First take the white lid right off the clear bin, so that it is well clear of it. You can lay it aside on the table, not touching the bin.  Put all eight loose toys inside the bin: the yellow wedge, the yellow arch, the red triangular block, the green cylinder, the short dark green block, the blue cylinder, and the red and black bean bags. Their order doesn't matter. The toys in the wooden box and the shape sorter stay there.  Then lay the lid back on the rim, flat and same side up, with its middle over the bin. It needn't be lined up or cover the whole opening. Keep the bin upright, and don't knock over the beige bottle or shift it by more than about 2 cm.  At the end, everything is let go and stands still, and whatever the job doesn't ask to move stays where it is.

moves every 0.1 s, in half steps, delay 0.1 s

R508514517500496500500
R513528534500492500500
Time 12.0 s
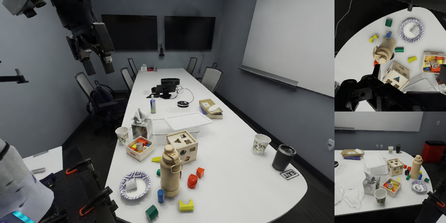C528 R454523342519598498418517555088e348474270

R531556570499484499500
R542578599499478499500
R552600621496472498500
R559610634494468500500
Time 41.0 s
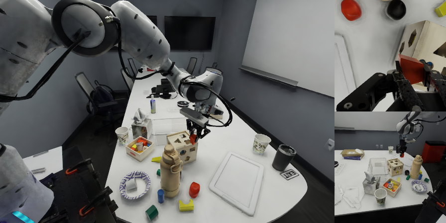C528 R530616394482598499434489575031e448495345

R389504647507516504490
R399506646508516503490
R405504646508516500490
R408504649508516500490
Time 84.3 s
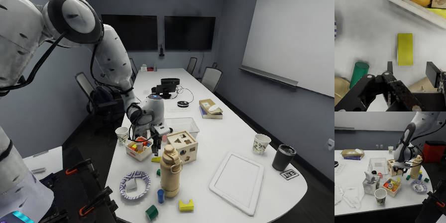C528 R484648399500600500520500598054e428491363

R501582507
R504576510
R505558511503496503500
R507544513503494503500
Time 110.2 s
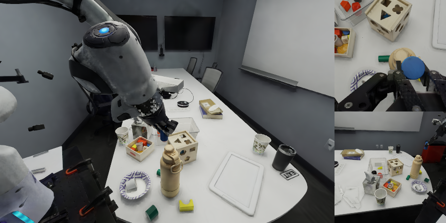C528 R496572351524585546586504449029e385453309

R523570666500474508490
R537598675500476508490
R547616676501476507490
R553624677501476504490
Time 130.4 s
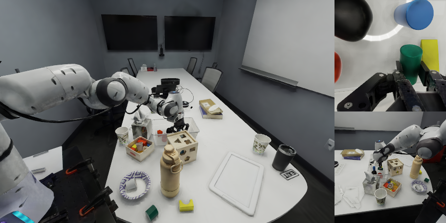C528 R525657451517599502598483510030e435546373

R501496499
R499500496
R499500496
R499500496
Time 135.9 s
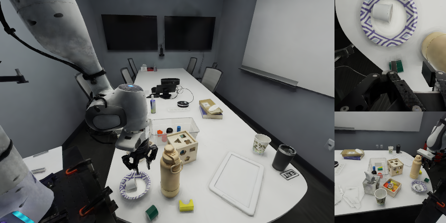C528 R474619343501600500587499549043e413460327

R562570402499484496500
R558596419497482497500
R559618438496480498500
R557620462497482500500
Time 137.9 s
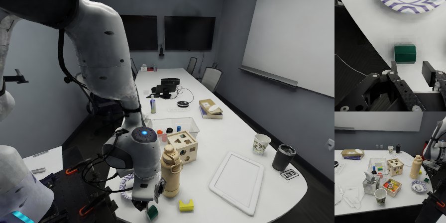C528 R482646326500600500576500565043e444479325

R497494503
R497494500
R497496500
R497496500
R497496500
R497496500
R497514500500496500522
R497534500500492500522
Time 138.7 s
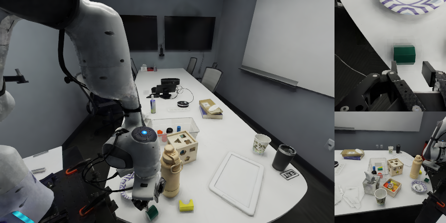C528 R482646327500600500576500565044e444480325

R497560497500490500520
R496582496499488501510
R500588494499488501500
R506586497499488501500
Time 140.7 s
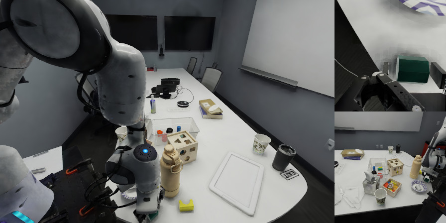C528 R482662326499600501569500573065e456495322

R500496500
R500496500
R500496500
R500496500
R500496500
R500496500499500501460
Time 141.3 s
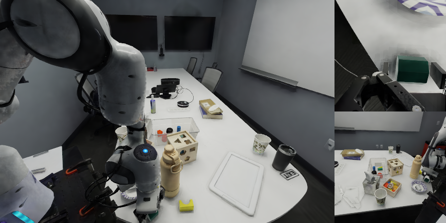C528 R482662326500600501569500572065e456495322

R500496500499500501460
R500496500499500501460
R499498499499500501460
R499478496499500501460
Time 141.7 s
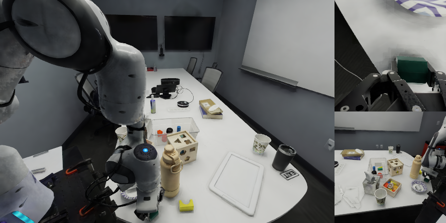C528 R482662327500600501569500573042e456494322

R496458496499500501460
R494426497499500501460
R490400498500500503460
R486394500
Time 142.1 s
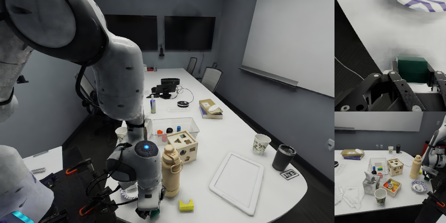C528 R484658327500600500569500573041e453490323

R482396498
R479418498
R477438497
R479464495
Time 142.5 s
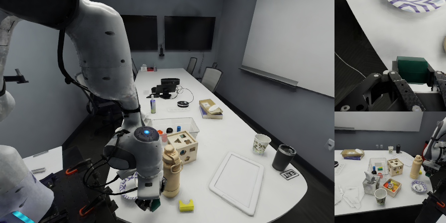C528 R484645327500600500568500573041e444479325

R482480495
R485492495
R486496494
R487498495
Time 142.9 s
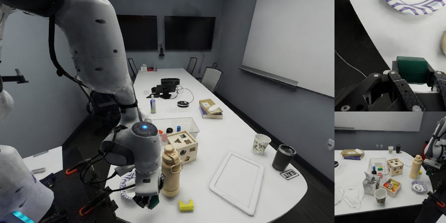C528 R483642327500600500569500573041e441476325

R490496496
R492496497
R496496498
R497496500
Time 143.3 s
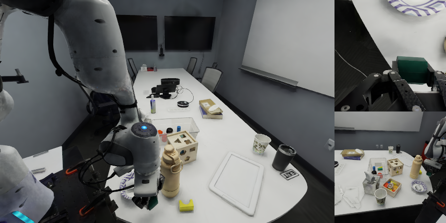C528 R482642326499600500569501573041e440476325

hold
hold
hold
hold
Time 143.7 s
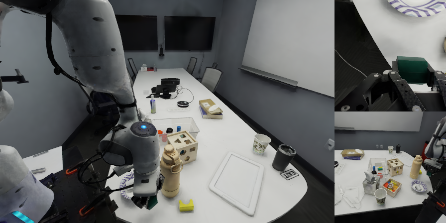C528 R482641326499600500569501573041e439475325

R500478503
R498454507
R494416522
R486386541
R473378573500502497490
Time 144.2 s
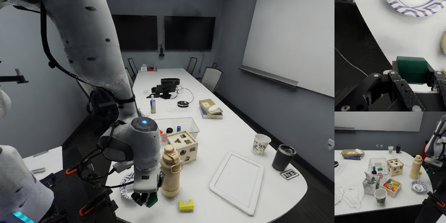C528 R482636327498600499569502573041e434471326

R461382598503504497490
R449410621503506497490
R445438630501506499490
R443468643499508499490
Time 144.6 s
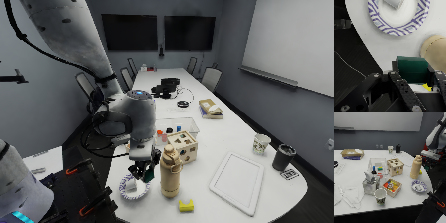C528 R477620343499600501570500571040e417461327

R444492653499508499490
R451506663497510497490
R458514673497508497490
R483520682497510497490
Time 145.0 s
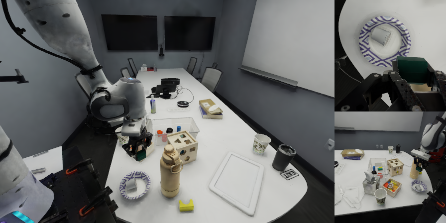C528 R466617366499600502573500569040e409460330

R506528688496510498490
R541534688496510498490
R569540688496512498490
R601546681496512498490
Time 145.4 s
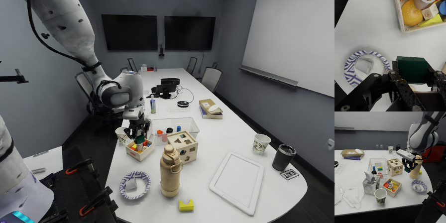C528 R463616392499600502575499566040e409463340

R623550675494512500490
R642554663494510500490
R652556656494510500490
R654560646497510500490
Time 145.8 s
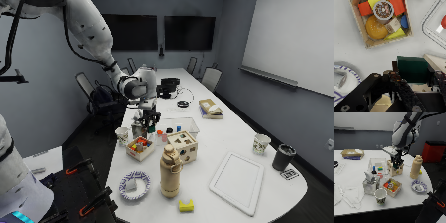C528 R477617415499600501578500562040e414473354

R651562641497510500490
R640570629497510500490
R630578625499510501490
R613598613499512501490
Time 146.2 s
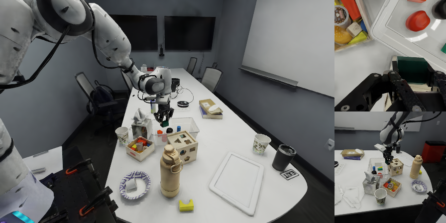C528 R496619432500600500581500559040e423488364

R602614604499514501490
R577644581500514500490
R555666561501516501490
R534676539501514501490
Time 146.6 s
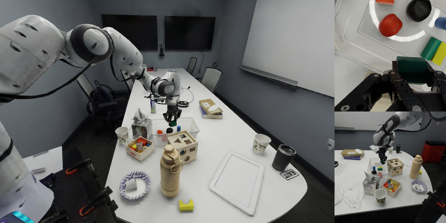C528 R508629444500600499584500554040e430507371

R522676526501514501490
R515652519501510501490
R514630517504508502490
R512602516506506500490
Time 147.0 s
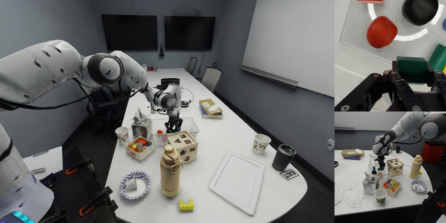C528 R510650446500600497587501550040e434526374

R511584514506504500490
R511562512506504500490
R508550512506504500490
R507542507504504502490
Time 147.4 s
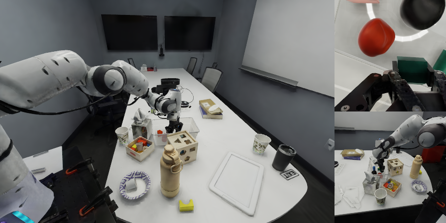C528 R511655447500600498587501549040e435533374

R504540504504504502490
R501540501503504503490
R500540500503504503490
R500538500
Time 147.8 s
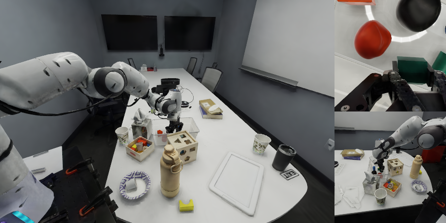C528 R511656448500600499587500549040e436535374

R501528499
R501514501
R501502504
R501494504
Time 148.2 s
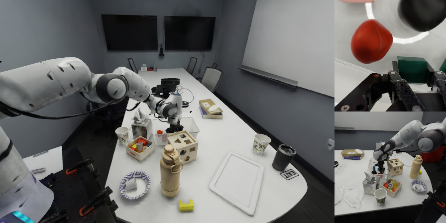C528 R511661448499600500588501548040e437540373

R500494503
hold
R499498496
R497500494
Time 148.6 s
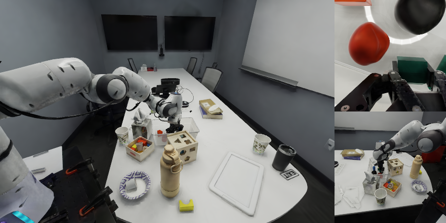C528 R512660449500600500588500548041e437540373

R497500494
R497500494
R497500494
R497500494
R497500494500500500514
R499498496500500500514
R499498499500500500514
R500496500500500500508
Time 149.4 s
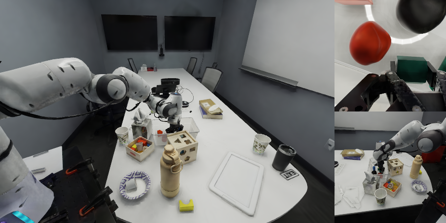C528 R511661448499600500588501548050e437540373

R500494500
R500494500
R500494500
hold
hold
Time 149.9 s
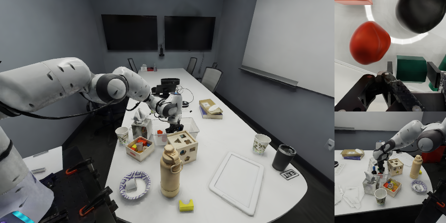C528 R511660448499600500588501547055e437540373

hold
hold
hold
hold
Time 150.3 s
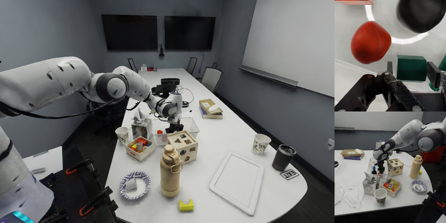C528 R511660448499600500588501547055e437538373

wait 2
R501478501
R501456501500496500500
R500418500500492503500
R499390499500488506500
R494358494498480510500
R489338488498474516500
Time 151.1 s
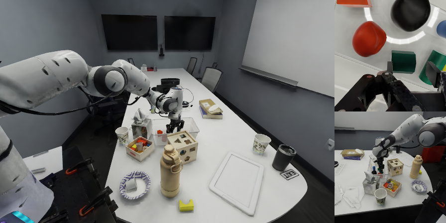C528 R513650450500600501587499550055e436531373

R495340469497468520500
R503352451499464523500
R526386411501460524500
R547418381502456526500
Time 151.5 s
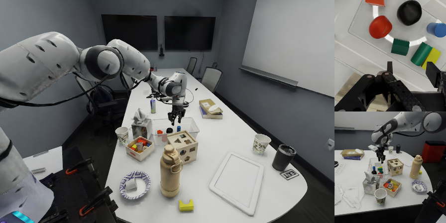C528 R514626447494600500578505562055e437517370

R564454356505456526500
R573480345505456526500
R573500342508458526500
R570512345509458524500
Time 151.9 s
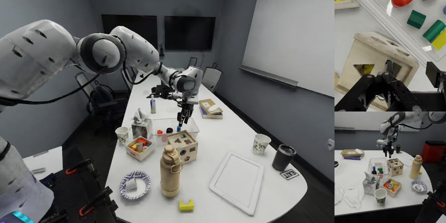C528 R524618426483599498563512577055e444510361

R558518356509460521500
R553524364511462520500
R537528382509466519500
R526532397510470516500
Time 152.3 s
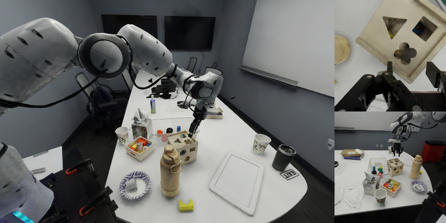C528 R533620403473596498546515587055e452510351

R518534406508472514500
R511536407510472513500
R498544388510470516500
R490552368511468517500
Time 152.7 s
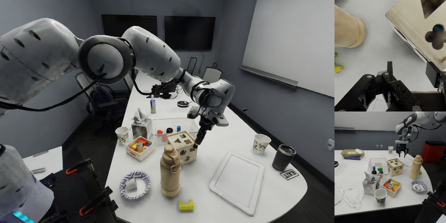C528 R535624387468595497533514593055e456511344

R476560351514466520500
R465562342517466520500
R458562343518468519500
R458560349518470516500
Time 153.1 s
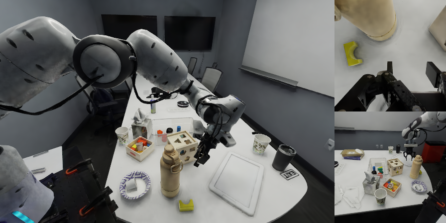C528 R531633365459591496516512598055e459511337

R461550366518472513500
R464542382517474512500
R474532406514478509500
R481526422513482505500
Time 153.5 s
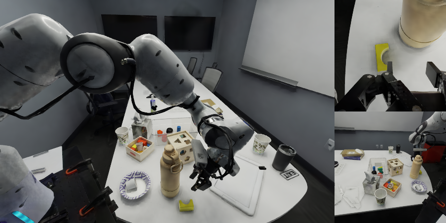C528 R524642344451587496502506600055e462511329

R491518445510486502500
R497514459508490500500
R503506477506494500500
R510500487
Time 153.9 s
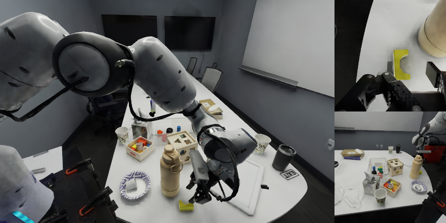C528 R520645335449586495495502600055e463511326

R513498493
R514498495
R513498493
R514498492
R514500492
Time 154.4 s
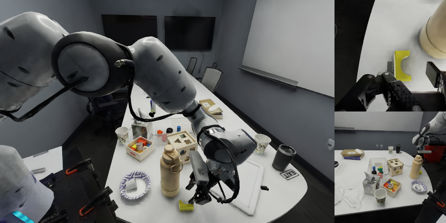C528 R520645335449586495494502600055e463511325

R511500495
R510502499
R507502502
R506502503
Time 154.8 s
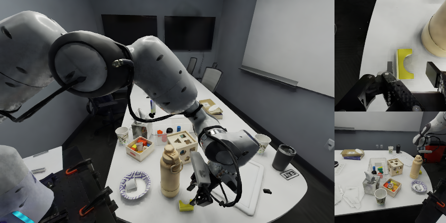C528 R521645334449586496494501600055e463510324

R504502504
R503502503
R503504500
R501504499
